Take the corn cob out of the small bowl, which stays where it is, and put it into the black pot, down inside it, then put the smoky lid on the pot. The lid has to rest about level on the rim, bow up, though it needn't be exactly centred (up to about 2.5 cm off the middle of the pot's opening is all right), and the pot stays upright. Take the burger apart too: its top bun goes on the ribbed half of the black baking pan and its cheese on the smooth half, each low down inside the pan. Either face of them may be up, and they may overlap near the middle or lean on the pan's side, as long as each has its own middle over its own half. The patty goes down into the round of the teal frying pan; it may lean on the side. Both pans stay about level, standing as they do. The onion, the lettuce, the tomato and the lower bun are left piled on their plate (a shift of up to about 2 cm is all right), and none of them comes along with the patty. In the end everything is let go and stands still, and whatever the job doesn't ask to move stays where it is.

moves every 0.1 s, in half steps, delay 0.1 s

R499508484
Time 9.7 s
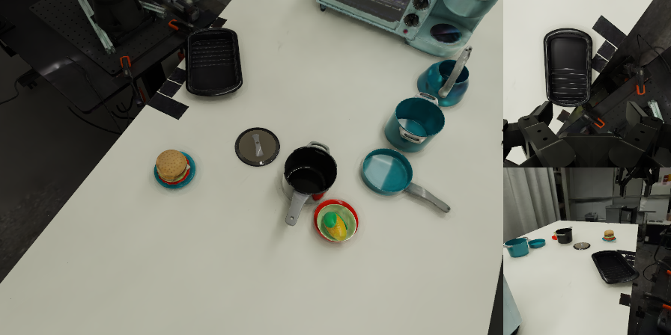C563 R450605425501600499401500488085

R500514467500498500500
R498532431500494500500
R498546408502490500500
R495558381502486500500
R496562375502484500500
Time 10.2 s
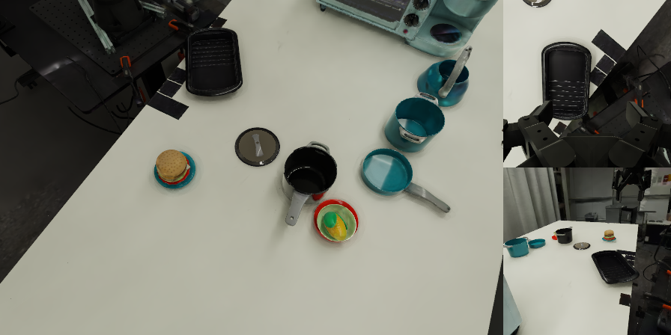C563 R450611411501600499401501484085

R495562369500482500500
R497562369500480500500
R495562369502478500500
R495562371502478500500
R495562369502478500500
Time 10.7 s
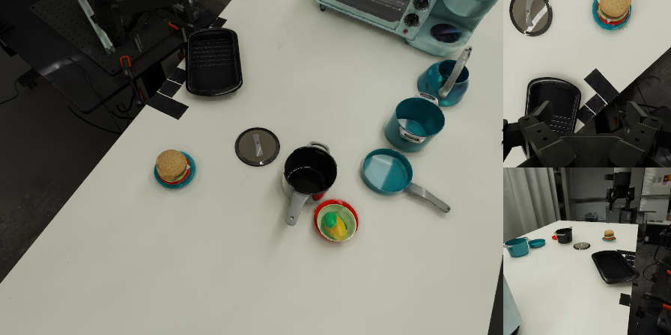C563 R449624382501600499405500469085

R495562369500480500500
R497566369502480502500
R496568373502482502500
R496570384502484500500
R494570395500486500500
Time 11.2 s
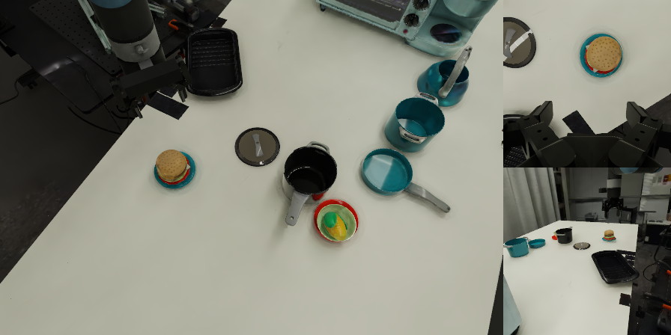C563 R448639353500600500411500455085

R496566418500490500500
R497560437500494500500
R497544461
R497532473
R496516487
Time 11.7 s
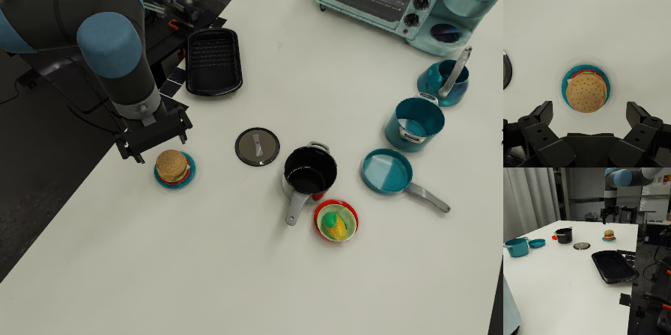C563 R448651337500600500414500450085

R497508493
R498504500
hold
R500504502
R500504502
R500504502
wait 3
R503522507507500505500
R506542511514500511500
R508560514518500511500
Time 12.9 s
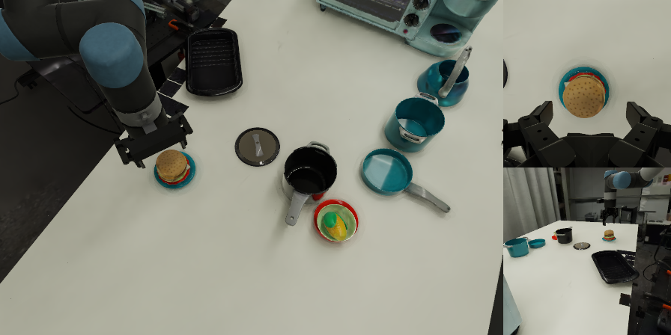C563 R448654336499600502414500450085

R506562513516500511500
R503550509509500506500
R499534504
R500514500
R500506500
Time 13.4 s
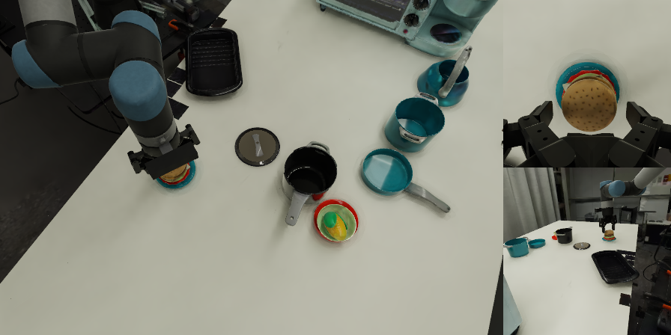C563 R448666338493599511414500449085

hold
hold
R500500500500500500465
R500498500500500500465
R500498500500500500466
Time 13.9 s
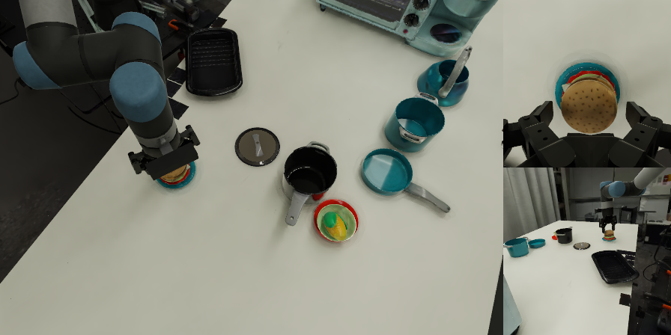C563 R448666338493599511414500449077

R500498500500500500481
R500484500500500500492
R500470500500500500492
R505454519500500500492
R508448536
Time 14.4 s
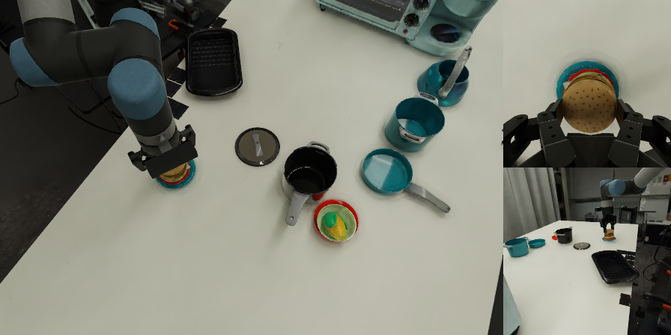C563 R448663339493599511414500449058

R515462576496500499490
R518482605
R523498632494500497490
R526498637494500497490
R528498641495500495490
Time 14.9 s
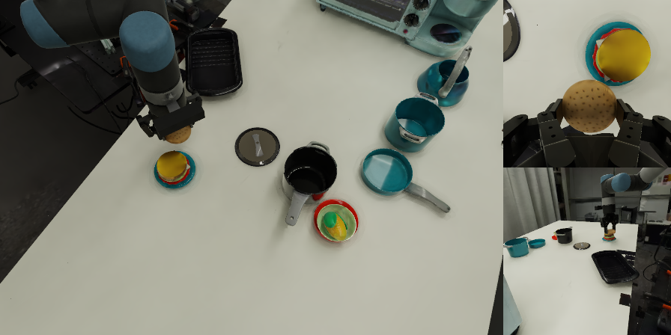C563 R452659359494599510414499449058

R528498639495500495490
R526500639493500495490
R526500639492500497490
R526500641492500497490
R526500641494500497490
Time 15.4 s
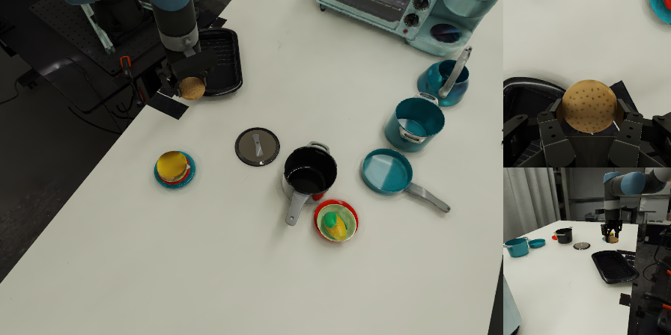C563 R458660391496600505414500449058

R526502641495500495490
R526502641495500495490
R525508632495500495490
R523512622
R519516597496500497490
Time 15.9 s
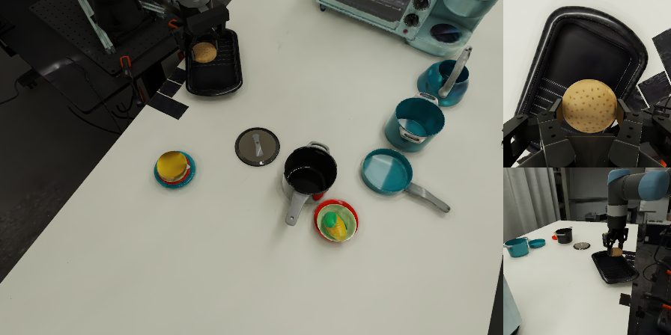C563 R464662424499600502414500449058

R514516580
R511512555
R507508538
R503502517
R501500506
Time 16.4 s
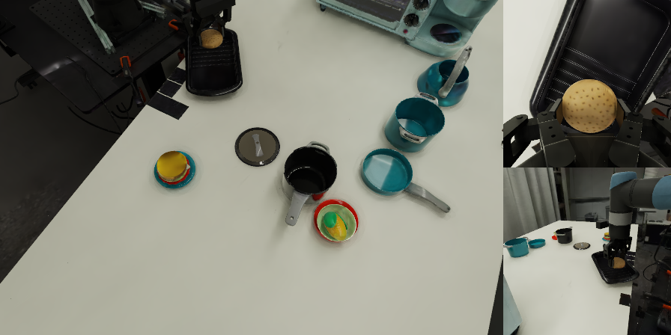C563 R466665437500600501414500449058

hold
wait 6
R500506488
R501512474
R501528462
R504540456
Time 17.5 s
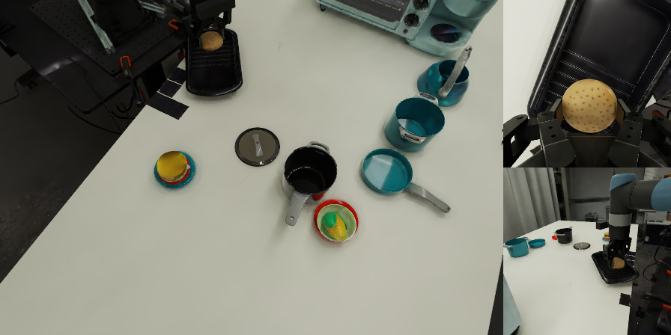C563 R466666434500600500414500449058

R503544470
R500542486
R500532498
R500526500
R500514500
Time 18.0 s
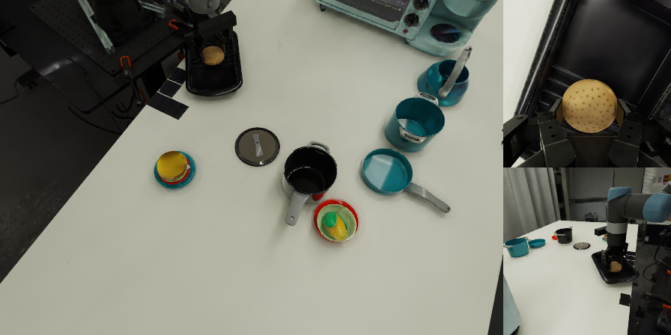C563 R466674429500600500414500449058

R498506502
hold
hold
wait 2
R500502500500500500520
R500500500500500500520
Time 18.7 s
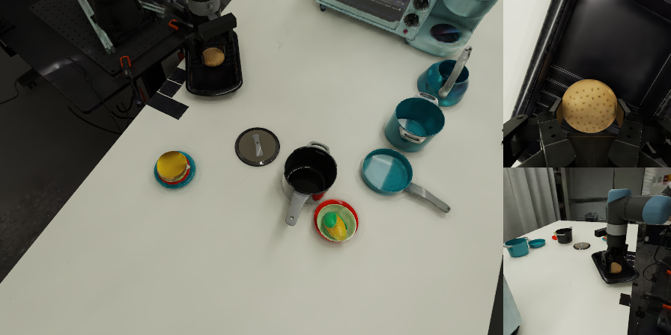C563 R466675430500600500414500449058

R500500500500500500520
R500498500500500500510
R500478498
R500460498
R500428490498502500500
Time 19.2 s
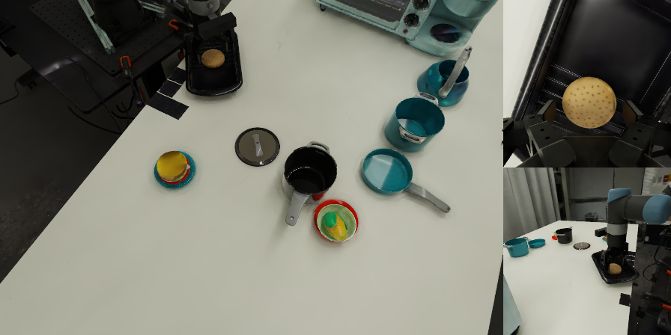C563 R466674430500600501414500449078

R497410481494504499500
R490420441490508498500
R484446410486512498500
R476476372482516497500
R472486359480520496500
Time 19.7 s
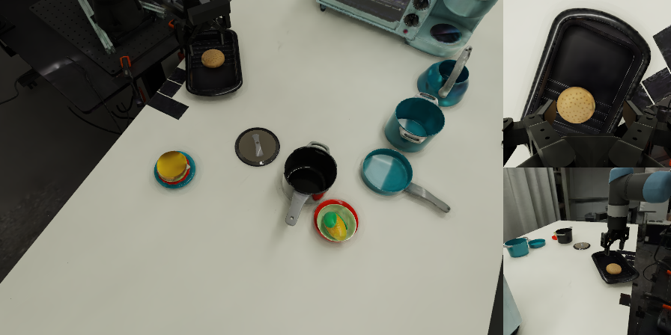C563 R464659416501600493410498455078

R470494348476522498500
R470494348476524498500
R470494348474524497500
R468494348476526496500
R470494348476526496500
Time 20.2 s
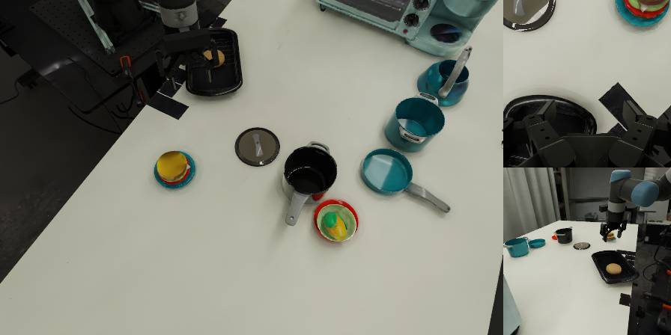C563 R457658386501597477404494471078

R470496348476524496500
R471496357478520496500
R471496365482518497500
R475498388488514498500
R480504405490510498500
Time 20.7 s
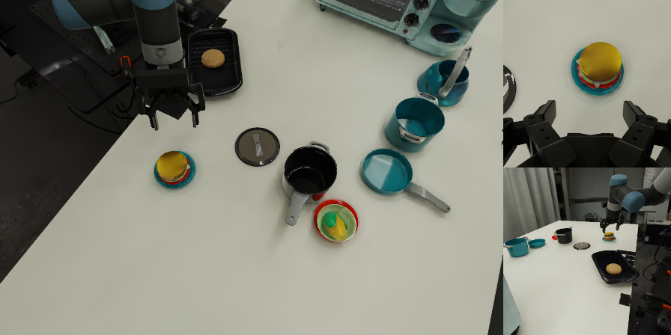C563 R451657354499592462401494488078

R488512443494506499500
R494518466
R498512489
R499504492
R501498496
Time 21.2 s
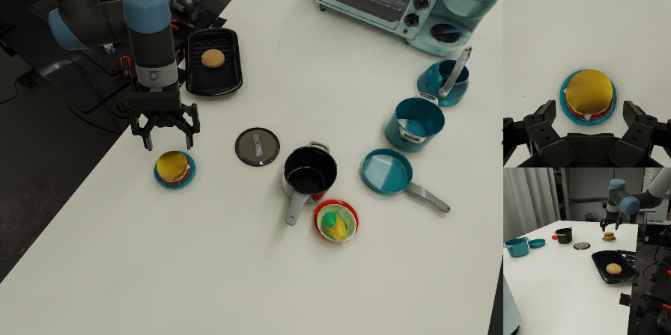C563 R449660344498591459400494492078

R501498496
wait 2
R499510494
R500520490
R498528487
R500528488
R500522490
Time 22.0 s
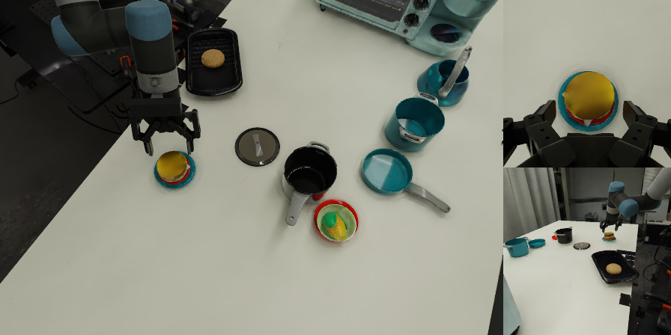C563 R449663342498591459400494492078

R500518490
R499508494
R499504496
hold
hold
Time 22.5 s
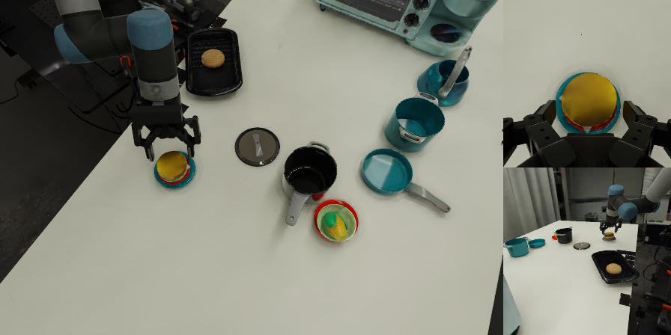C563 R448666341498591459400494493078

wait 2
R500500500500500500476
R500500500500500500476
R500500500500500500476
R500500500500500500492
R500500500500500500495
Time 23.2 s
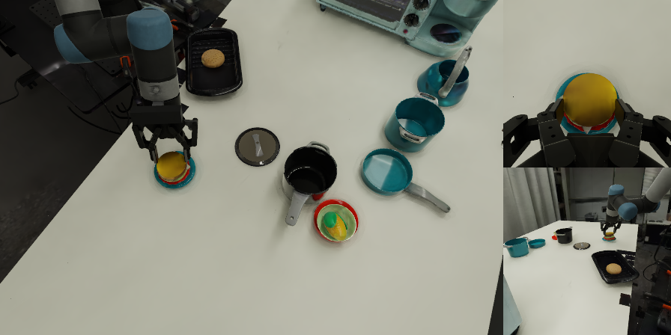C563 R448666341498591458400494492059

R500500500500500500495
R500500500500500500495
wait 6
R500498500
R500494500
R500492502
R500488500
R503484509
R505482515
